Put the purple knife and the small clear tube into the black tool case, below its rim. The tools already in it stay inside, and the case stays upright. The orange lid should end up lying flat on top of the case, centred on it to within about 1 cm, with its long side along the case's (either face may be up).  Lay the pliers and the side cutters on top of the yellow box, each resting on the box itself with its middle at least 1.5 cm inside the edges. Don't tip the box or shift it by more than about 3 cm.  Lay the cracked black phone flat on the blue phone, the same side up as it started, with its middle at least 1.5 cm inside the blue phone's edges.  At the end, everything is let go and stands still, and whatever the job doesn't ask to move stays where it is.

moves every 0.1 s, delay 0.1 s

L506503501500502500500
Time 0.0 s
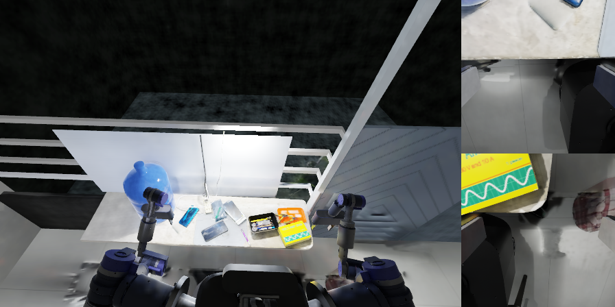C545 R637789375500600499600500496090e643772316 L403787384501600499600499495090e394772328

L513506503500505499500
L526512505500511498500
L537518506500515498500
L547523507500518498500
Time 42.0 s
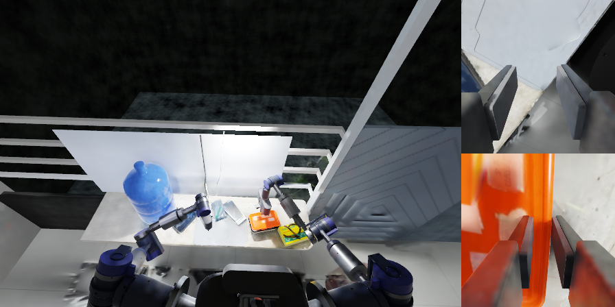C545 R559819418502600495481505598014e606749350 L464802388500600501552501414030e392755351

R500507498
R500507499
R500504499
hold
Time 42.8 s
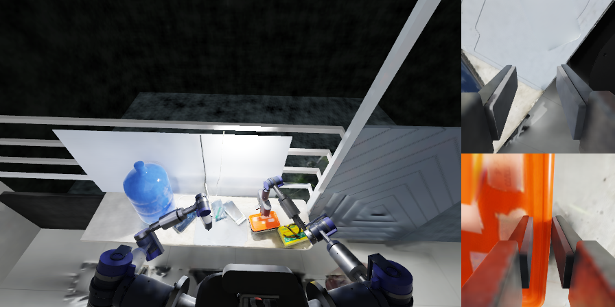C545 R559821418502600495480506598018e606750350 L464802388500600501552501414030e392755351

R500500500500500500511
hold
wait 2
R500494500
R501487499
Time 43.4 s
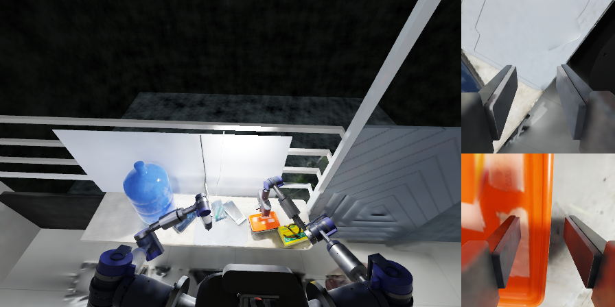C545 R559821417502600494480506598034e606750350 L464802388500600501552501414030e392755351

R509477493
R516469487501500501500
R531475476502500501500
R542483467502500500500
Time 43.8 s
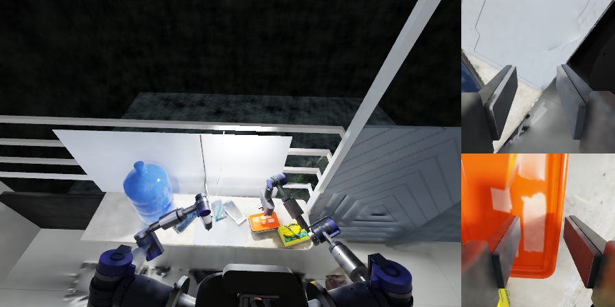C545 R563811413501600496479504598034e612753348 L464802388500600501552501414030e392755351

R549488462502500500500
R548488462
R544490466502501500500e536519472
R539491470e531515474
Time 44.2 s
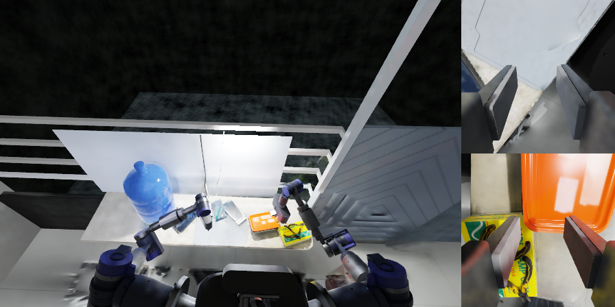C545 R581805397500600499479501598034e629763338 L464802388500600501552501414030e392755351

R526494479
R516496488
R507498495
R503500498
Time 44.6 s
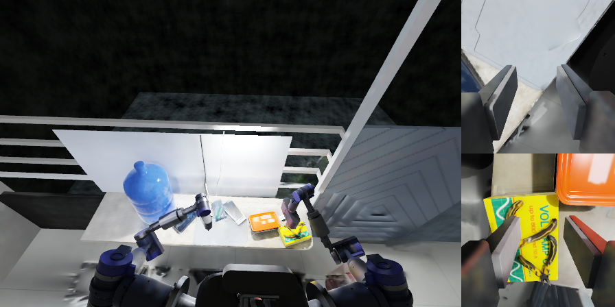C545 R591803390500600500480500598034e637766331 L464802388500600501552501414030e392755351

hold
hold
hold
hold
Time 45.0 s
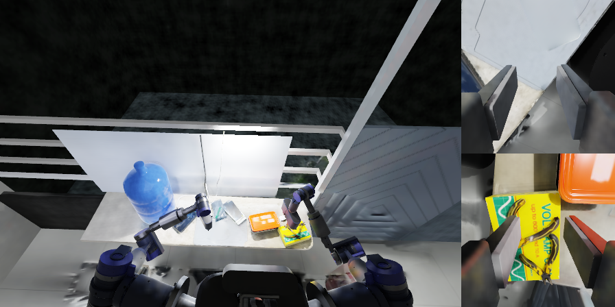C545 R591803389500600500480500598034e638766331 L464802388500600501552501414030e392755351

hold
hold
hold
hold
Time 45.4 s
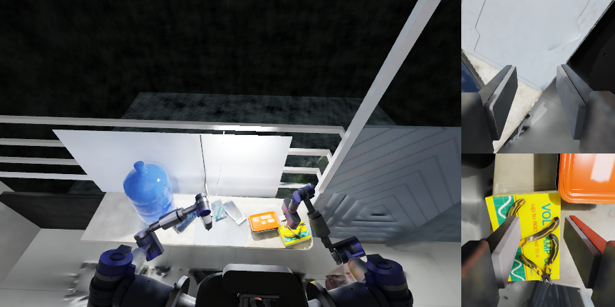C545 R591803389500600500480500598034e638766331 L464802388500600501552501414030e392755351

hold
hold
hold
hold
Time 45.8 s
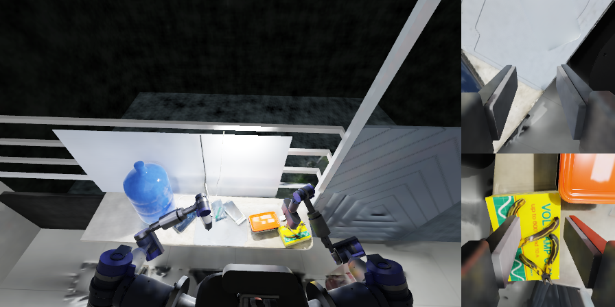C545 R591803389500600500480500598034e638766331 L464802388500600501552501414030e392755351

done
